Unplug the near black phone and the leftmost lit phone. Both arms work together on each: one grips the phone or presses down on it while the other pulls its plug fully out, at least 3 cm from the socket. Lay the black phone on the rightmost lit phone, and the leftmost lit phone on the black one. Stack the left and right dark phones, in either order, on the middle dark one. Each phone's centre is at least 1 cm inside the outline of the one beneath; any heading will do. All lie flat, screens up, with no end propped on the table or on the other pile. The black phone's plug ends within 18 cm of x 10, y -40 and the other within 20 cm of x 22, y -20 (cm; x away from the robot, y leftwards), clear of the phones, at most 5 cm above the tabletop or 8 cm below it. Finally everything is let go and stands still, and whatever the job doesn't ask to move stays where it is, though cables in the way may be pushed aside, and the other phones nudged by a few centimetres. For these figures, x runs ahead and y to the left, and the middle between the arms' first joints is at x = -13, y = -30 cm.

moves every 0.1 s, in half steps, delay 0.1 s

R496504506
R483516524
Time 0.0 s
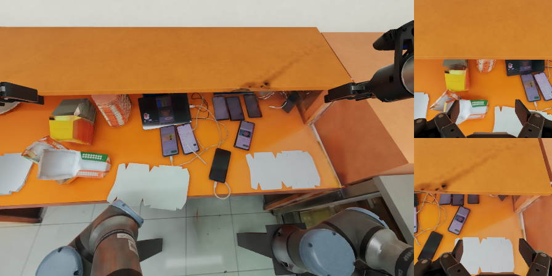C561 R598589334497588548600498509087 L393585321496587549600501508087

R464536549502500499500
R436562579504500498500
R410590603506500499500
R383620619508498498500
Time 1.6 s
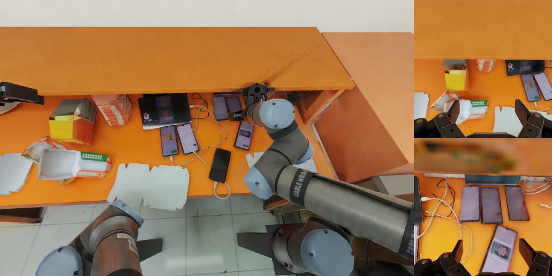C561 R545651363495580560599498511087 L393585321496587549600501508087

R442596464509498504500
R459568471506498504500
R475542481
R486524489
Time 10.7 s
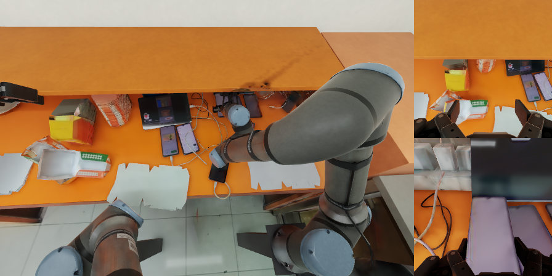C561 R531683403492569572599500512076 L393585321496587549600501508087

hold
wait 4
R511502499
R521502501500498500490
R532504502500496500490
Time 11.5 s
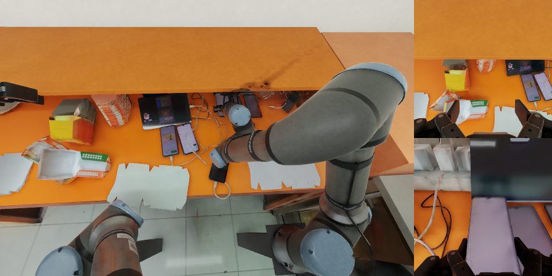C561 R531683403492569572599500512075 L393585321496587549600501508087

R540502505
R543502505500494500490
R545504505
R545504505500494500490
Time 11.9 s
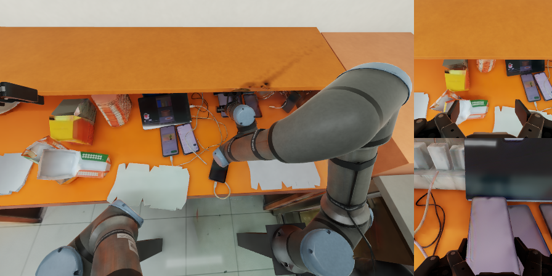C561 R536683403491570571599500513075 L393585321496587549600501508087

R547504504
R547504504500494500490
R547504504
R544506503
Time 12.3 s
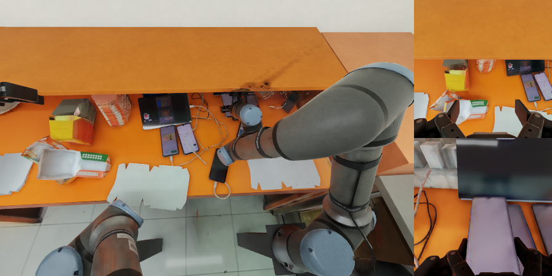C561 R541684403489570571599500516075 L393585321496587549600501508087

R542506504500496500490
R532506502
R528510502
R525514501
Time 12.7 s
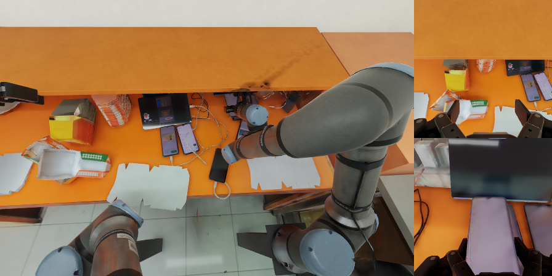C561 R546684404488570571599500517075 L393585321496587549600501508087

R521516501
R519518502
R514516502
R510514502
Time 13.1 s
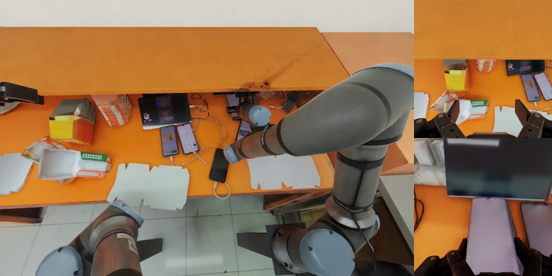C561 R548685404487570571598500518075 L393585321496587549600501508087

R507512501
R504508500
R502506499500498500514
R502504499500498500512
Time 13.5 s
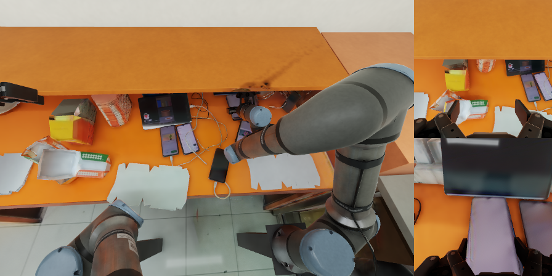C561 R549687404487570571598500518075 L393585321496587549600501508087

R500500500500498500512
R500498500500500500512
R501490497500500500511
R502482495
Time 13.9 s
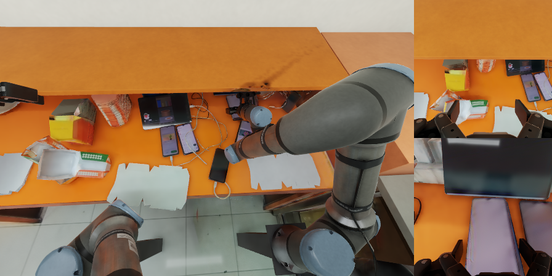C561 R549687404487570571598500518087 L393585321496587549600501508087

R502474490
R502470486
R504470480
R503472479
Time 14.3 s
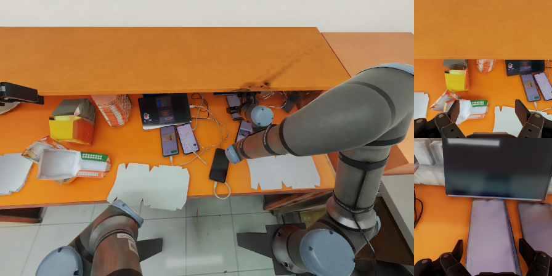C561 R550684403487570571598500518087 L393585321496587549600501508087

R502478481
R500484487
R500490491
R500494496
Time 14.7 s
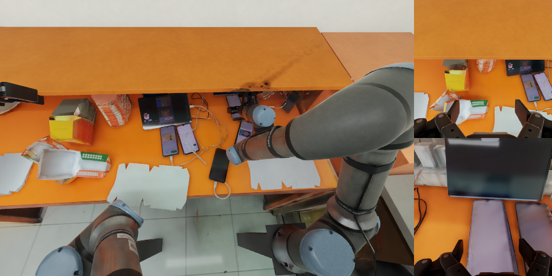C561 R550682401487570571598500518087 L393585321496587549600501508087

hold
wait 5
R551506508500506500500
R648516515500516500500
R699520517500522500500
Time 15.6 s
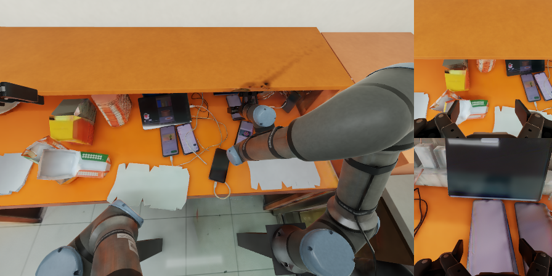C561 R552681401487570571598500518087 L393585321496587549600501508087

R676520513500520500500
R629514507500514500500
R575510503500508500500
R538506501
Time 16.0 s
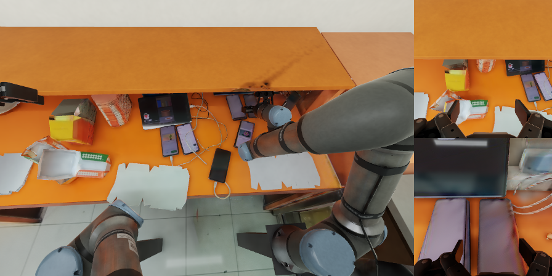C561 R572683402493570572600500510087 L393585321496587549600501508087

R518504500
R509504500
R504502500
hold
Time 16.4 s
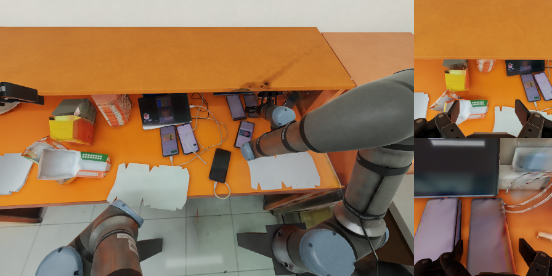C561 R575683403494569572600500508087 L393585321496587549600501508087

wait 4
R496510504
R496520511
R496526515
R496528518500498500500
